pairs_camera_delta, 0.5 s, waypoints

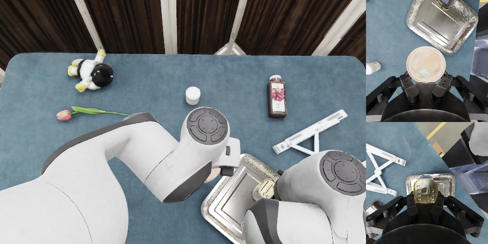R 244 201 672, 3 39 92, -67 69 -27, 51. L 36 121 719, -1 35 94, -10 93 -35, 74. Camera 843, 1 -38 -93

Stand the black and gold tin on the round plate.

R: position x=+102 y=-17 z=-28 rotation rx=+1.0 ry=-2.0 rz=-0.1 grip=-40 | L: position x=+47 y=+26 z=-11 rotation rx=+0.0 ry=+0.0 rz=+0.0 grip=-40
